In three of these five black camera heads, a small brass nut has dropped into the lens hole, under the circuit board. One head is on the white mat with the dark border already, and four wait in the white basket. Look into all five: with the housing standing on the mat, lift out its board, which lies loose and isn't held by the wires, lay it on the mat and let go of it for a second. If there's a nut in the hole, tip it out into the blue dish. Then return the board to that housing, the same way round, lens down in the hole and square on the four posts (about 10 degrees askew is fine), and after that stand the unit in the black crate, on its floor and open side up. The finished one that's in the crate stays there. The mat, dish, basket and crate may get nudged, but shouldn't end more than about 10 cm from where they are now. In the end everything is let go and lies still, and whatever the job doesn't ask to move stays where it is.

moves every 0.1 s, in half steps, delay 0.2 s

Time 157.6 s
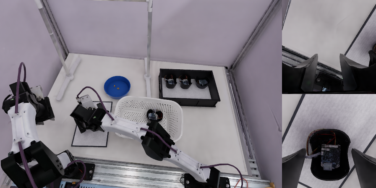C555 R445706351470577557588499548084 L398681342484592536592500539042

R498490500
R498490500
R498490500
R498490500
R498492500
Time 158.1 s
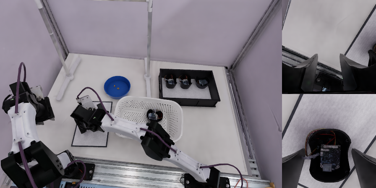C555 R445706351470577557587498549084 L398681342484592536592500539042

R498492500
R498492500
R498492500
R498492500500500502471
R500492500500500502471
R500492500500500502479
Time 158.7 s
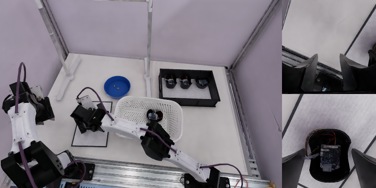C555 R445706351470577557587498549076 L398681342484592536592500539042

R500492500500500502488
R500492500500500502488
R500494500500500502488
R500494500
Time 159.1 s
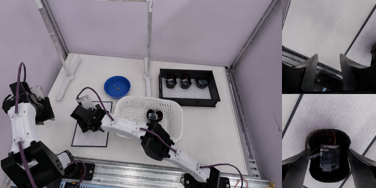C555 R445706351470577557587498549067 L398681342484592536592500539042

R500494500
R498478500
R498462500502500506490
R500426500505500510490
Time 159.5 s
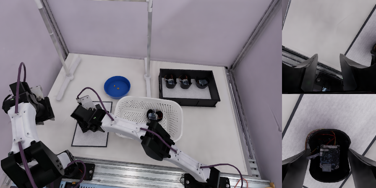C555 R445706351469576557587499549067 L398681342484592536592500539042

R502390502507502513490
R513356509509502517490
R527340512509502515490
R564348519509504511490
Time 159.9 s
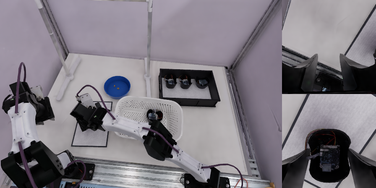C555 R445696351465573558587503549067 L398681342484592536592500539042

R592364522506506505490
R637420535502512496490
R659458549500516496490
R673496550497518492490
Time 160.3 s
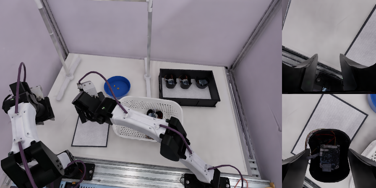C555 R455671352461568562588507548067 L398681342484592536592500539042

R667508552498518494490
R655502551500516498490
R651498550500516500490
R651496550500514500490
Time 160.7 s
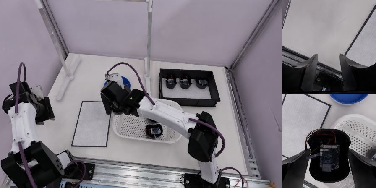C555 R485671359472572563593503537067 L398681342484592536592500539042

R653496550500514500490
R655500549500514498490
R656504547498514496490
R654508545498512496490
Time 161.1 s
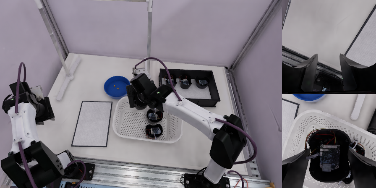C555 R512670365479573565596503527067 L398681342484592536592500539042

R654510545496512494490
R656512543496510494490 L514498499
R656510545496510494490 L530496500
R656516545494510495490 L572492498500506500500
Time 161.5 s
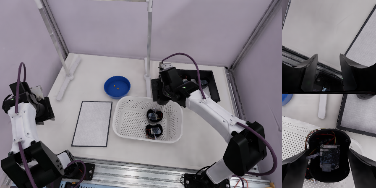C555 R539669372488574567599502515067 L398681342484592536592500540042

R655516549494508497490 L612490495500510498500
R649524558494508497490 L647494488498512494479
R646530568494508499490 L663506476491508491479
R637536585494508499490 L664520468485502489485
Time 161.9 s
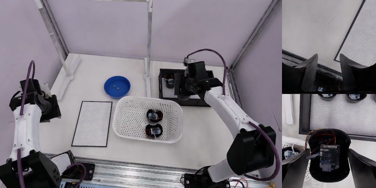C555 R567669378497575566600501504067 L412677345487590541595499530037

R633540599496506500490 L662528467481498488500
R608538593500502500490 L656528469481494488500
R587538581 L652526475481494490500
R560542565 L653516485485494489500
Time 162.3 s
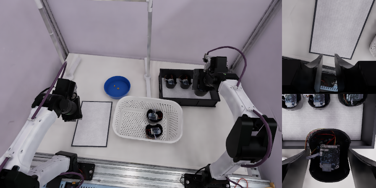C555 R590674388504577564600500495067 L441678341498593537598495518022

R547544558502494502490 L658508493489496489500
R530558548502494502490 L660506495491498487500
R519570541 L662508497493500487500
R515580531 L666508498493502485500
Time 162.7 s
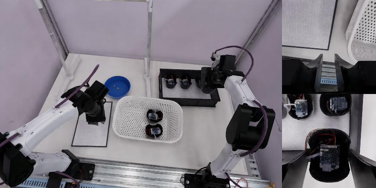C555 R598679394503577564600500495067 L466680339504596528599492512022

R508594521 L672506498493504485500
R505606514494498502490 L678508495491508483500
R505604512 L678512491489510483500
R505600512 L648544490489508485500
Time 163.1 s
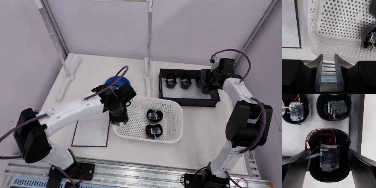C555 R599687395503576565600499496067 L492681339511596525599487508022

R505596512 L619574488491506489500
R505584512 L569580486493502493500
R505572512 L539570489496502494500
R505562512 L519546490
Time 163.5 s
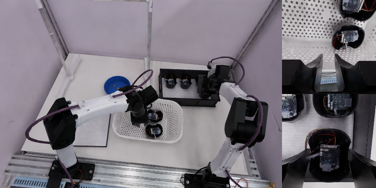C555 R599695395503576565600500496067 L510688339516597521598483504022

R505556510 L505532488
R505552508 L503524488
R502550504 L497526484
R502546502494498502490 L495526482496502504500
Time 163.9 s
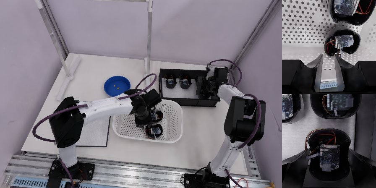C555 R600699396503575566600499496067 L515692339520596521598479504022

R502546502494498502490 L493526483494502504500
R502546500492498503490 L493522483495502506500
R502544500492500503490 L497514488
R502540498492500503490 L499508492
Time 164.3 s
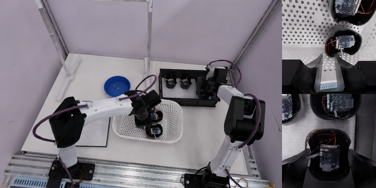C555 R600700397503574567600499497067 L514694338519596520598480504022

R502524500 L498502496
R502506502
R500494504
R500494504
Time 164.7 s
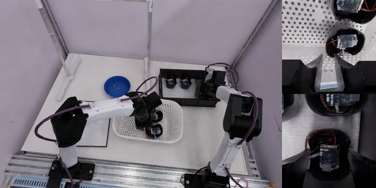C555 R600706396502577564600500497067 L514695337518596519598481504022

R500496504
R500496504
R500496502
R500496502
R500496502
R500496502
R500496502
R500496502
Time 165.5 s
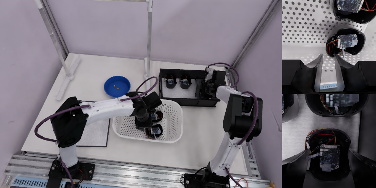C555 R600706396502577564600500497067 L514695337518597519598481504022

R500496502
R500496502
R500496502502500500514 L502504506
R500496502502500500510 L503510512
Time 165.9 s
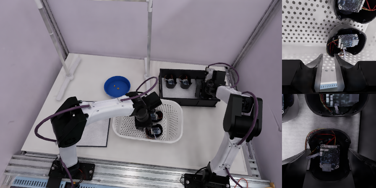C555 R600706396502577564600500497067 L514695337517597519598482504022

R500496502502500500509 L503520514
L505530514
R500484502502500500500 L505538512
R500468504506500500500 L505542512
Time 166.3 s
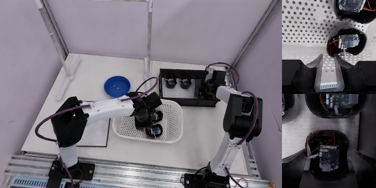C555 R600705397502576565600500497078 L514696337517597518598482504022

R500444506512500499500 L509536509504502496500
R501420510518500497500 L511530511503502494500
R501376508526500496500 L513518511503502494500
R500344504532502493500 L513510511503502494500
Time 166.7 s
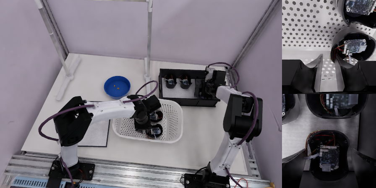C555 R600703397502575566600500497078 L513702337516597518599483504022

R495346464520512496500 L513506511504502496500
R490364423504524502500 L511506509
R489414411491526507500 L509506509
R491458410483526507500 L507506509
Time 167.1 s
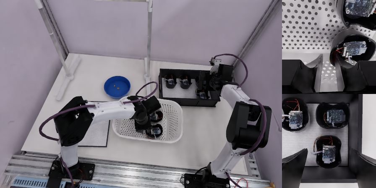C555 R600679397505563577600498495078 L514702337517597518598482504022

R491504435479518508500 L507504507
R492528454478514506500 L504502506
R491528467482510503500 L500502504
R492522475486508503500
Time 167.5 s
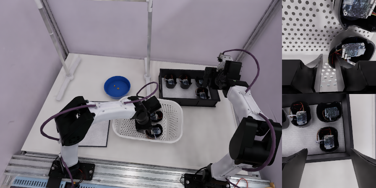C555 R600671389510565575599500487078 L515703338518597519598481503022

R492518479490506501500
R495516482490506501500
R495512484492504501500
R497510486494502500500
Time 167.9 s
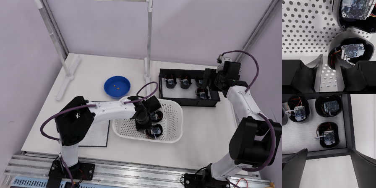C555 R599673388511567573599500485078 L515703338518596519598481503022

R499506492
R500502496
hold
hold
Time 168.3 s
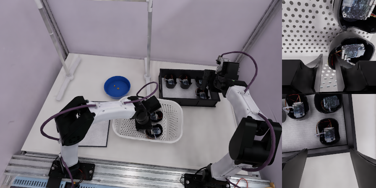C555 R599674386512569571599500483078 L515703338518596519598481503022

hold
hold
L500500500500500500479
L500500500500500500479
L500500500500500500488
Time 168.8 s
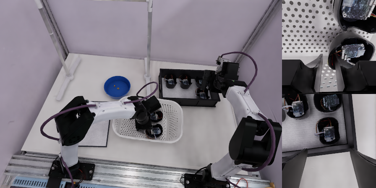C555 R599674386512570571599500483078 L515703338518596519598481503013

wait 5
L500484500
L500470498
L500428498
L502384500
L506352501
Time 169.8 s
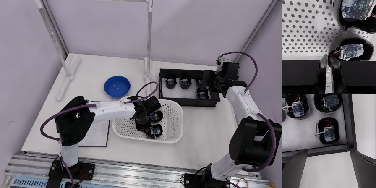C555 R599674386512569571599500483078 L514703338517597519598482503004

L508336503503500494497
L492344501503502494497
L476354498502504496497
L440386503502516498497
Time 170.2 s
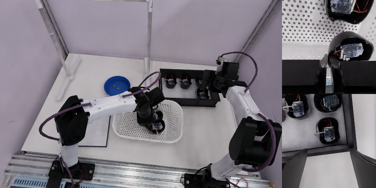C555 R599674386512569571599500483078 L517686340517597518598482503004

L415410513502526496497
L391436521502538496497
L383454522501546494497
L371472521500564496497
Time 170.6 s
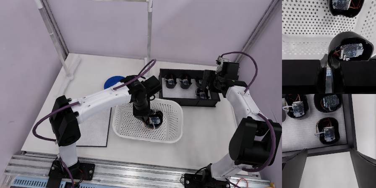C555 R599674386512569571599500483078 L507674343518597517598483496004

L365480523500580494497
L356482528501592492497
L350482530501600490497
L350482526503606490497
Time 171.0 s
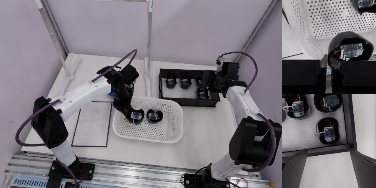C555 R599674386512569571599500483078 L485674350520598510595484472004

L352486524503608490497
L363512523501606490497
L378540526501602488497
L408580528499588490497
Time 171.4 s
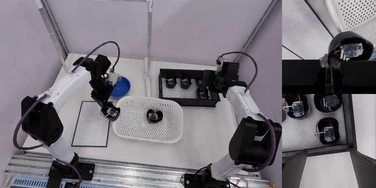C555 R599674386512569571599500483078 L458675357523597500576483437004

L430612524497576490497
L463614515499556488497
L485600517505540488497
L503570518511524487497
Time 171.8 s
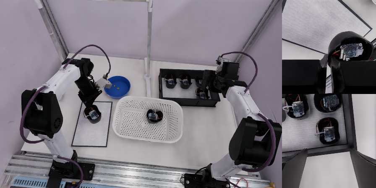C555 R599674386512569571599500483078 L442691360521597486550477417004

L511548515511514489497
L513532511509506489497
L513526507507504489497
L512520501503502490497
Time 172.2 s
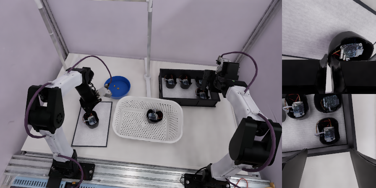C555 R599674386512569571599500483078 L441701360521597487541479411004

L512514497501500490497
L512506497501500492497
L514504497499500492497
L514504495499500492497
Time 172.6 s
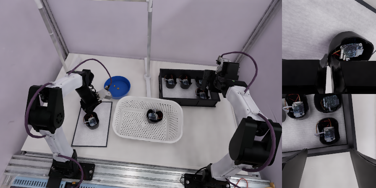C555 R599674386512569571599500483078 L441704360522597488540479411004

L512504495500500494497
L512504495500500494497
L512504495500500494497
L510504495500500494497
L512504495500500494497
L512504495500500494497
L512504495500500494497
L512504495500500494497
L512504495500500494497
L512504495500500494497
L510504495500500494520
L512504495500500494520
L512502495498500494518
L510494499
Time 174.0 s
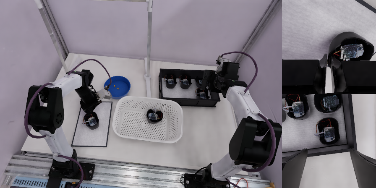C555 R599674386512569571599500483078 L441705360523597488541480411021

L508492503
L504492504
L502492504
L501480508506500500500
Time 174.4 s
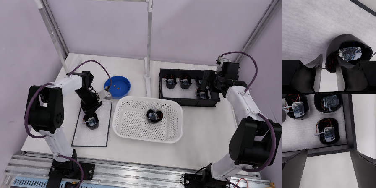C555 R599674386512569571599500483078 L442705360525596488540478411023

L501466510512500499500
L501442516522500498500
L500418520532500497500
L501412514536470499521
L502420504534440499521
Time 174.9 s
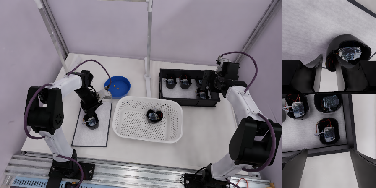C555 R599674386512569571599500483078 L442702361526596493540483410023

L501452488522404502515
L498484476512380503500
L494502476506362505500
L492504481507352507500
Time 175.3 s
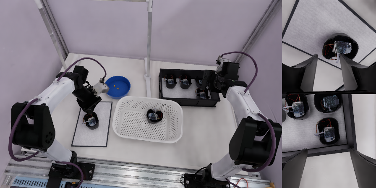C555 R599674386512569571599500483078 L443691360527596512561493421043

L489500487511348509500
L487496491513344511500
L483504491513350511500
L481512492513358513500
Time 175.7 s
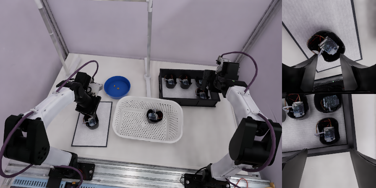C555 R599674386512569571599500483078 L445692353510597524598495479043

L477522494511390511500
L476528496509418511500
L474520500509448511500
L476512506509468511500
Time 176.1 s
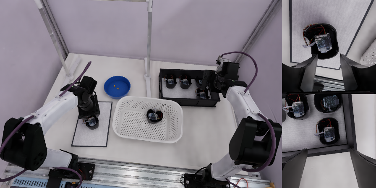C555 R599674386512569571599500483078 L446694351494596526595498532043

L481506510509480511500
L481504510509486511500
L483506507507490511500
L483506507507492511500
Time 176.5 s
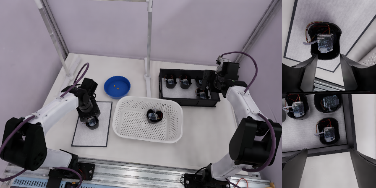C555 R599674386512569571599500483078 L445695351491596525591498542043

L483504507507494509500
L487502507507496507500
L491498507504498506500
L496496504
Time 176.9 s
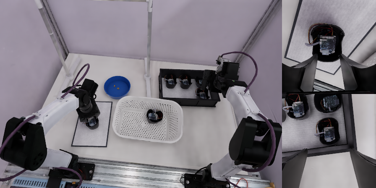C555 R599674386512569571599500483078 L443696351486595526590501544043

L500496502
hold
L502498502
hold
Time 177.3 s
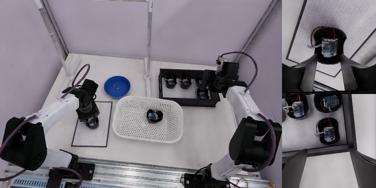C555 R599674386512569571599500483078 L443696352484595527589502545043

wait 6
L502506506504504496500
L503514510507508493500
L503524512507510493500
L503536508507512493500
L502536506504508496500
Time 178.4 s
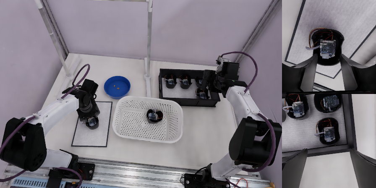C555 R599674386512569571599500483078 L443697353486594531590499543043

L502534504502506496500
L502520504502504496500
L500516502
L500512498
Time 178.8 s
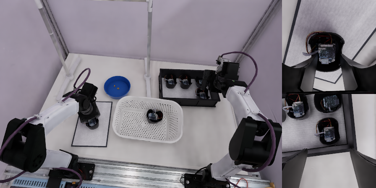C555 R599674386512569571599500483078 L444700354488593534591497540043

L498512496
L498512494
L498512494
L498510494
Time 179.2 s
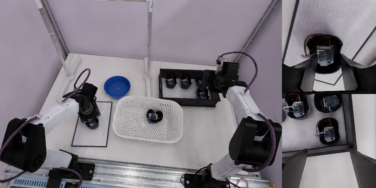C555 R599674386512569571599500483078 L444701355489593535592496540043

L500506496
L500504498
L500504498
L500504498
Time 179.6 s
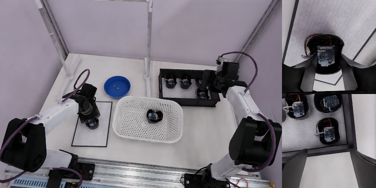C555 R599674386512569571599500483078 L444702354490594534592496540043

hold
hold
hold
L500506498498500502500
L500510496496500502500
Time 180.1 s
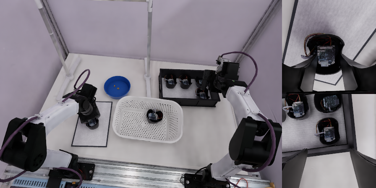C555 R599674386512569571599500483078 L444702354490594533592496539043

L498516494492500503500
L498518494492500503500
L499520492490500503500
L501520492490500501500
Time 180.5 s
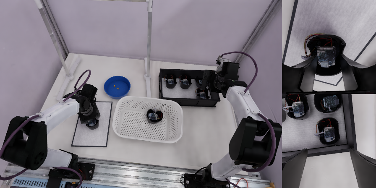C555 R599674386512569571599500483078 L443703353488594531592499539044

L503518492490500501500
L503518492490500501500
L503518492492500501500
L503518492492500501500
